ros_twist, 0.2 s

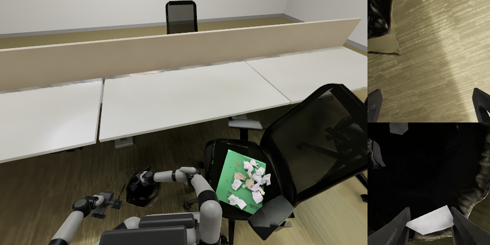R 389 225 310, 18 24 -95, 68 67 30, 40. L 174 379 460, 0 -1 -100, -98 17 0, 89. Camera -117 -48 1466, 68 -4 -73, -6 -100 0

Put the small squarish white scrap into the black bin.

right_twist: {linear: {x: 0.002, y: 0.020, z: -0.022}, angular: {x: 0.00, y: 0.00, z: 0.00}}
right_gripper: {position: 0.000}
left_twist: {linear: {x: 0.000, y: 0.000, z: 0.000}, angular: {x: 0.00, y: 0.00, z: 0.00}}
left_gripper: {position: 0.089}
